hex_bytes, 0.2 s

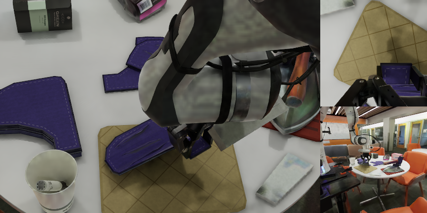R 127 773 507, 0 100 -2, -80 -2 -60, 49. Camera 871, 6 79 61, 100 -8 0

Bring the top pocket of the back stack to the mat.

8BC8028B9800800800E53
